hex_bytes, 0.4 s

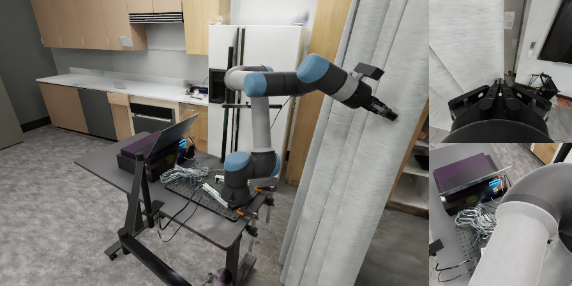R 514 225 642, 89 46 -5, -6 1 -100, 1. Camera 785, 0 44 90, 100 0 0

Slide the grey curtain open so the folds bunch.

84279C815800800800FE9
